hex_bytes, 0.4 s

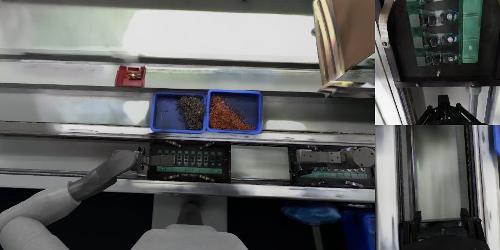R 399 850 57, -48 87 2, 4 0 100, 66. L -194 896 80, 0 99 12, -5 12 -99, 0. Camera 917, -1 97 24, 100 1 0

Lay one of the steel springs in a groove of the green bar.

92A82E6908127F380E0007DF7866B87F8801800FFF
